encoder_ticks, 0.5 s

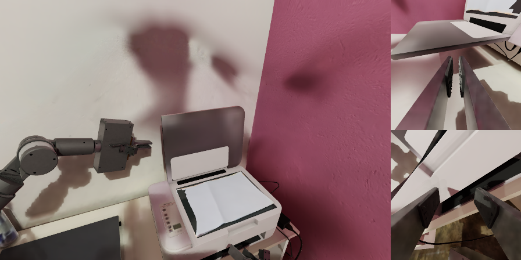R joints 100 -70 26 108 -35 -41 -81, 484 -135 84, 81 48 -34, 20 -77 -61, 51. L joints -137 -74 125 -95 -48 52 95, 709 170 325, 64 -69 -33, -22 25 -94, 7. Torso joints 503. Base. Camera 142 0 656, 90 0 -43, 0 -100 1
3191,1256,2348,3274,1648,1576,1126,51,490,1201,3474,971,1507,2645,3124,7,503,0,0,2048

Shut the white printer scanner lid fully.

3191,1256,2348,3274,1648,1576,1126,51,355,1103,3464,1217,1454,2574,3212,0,503,0,0,2049
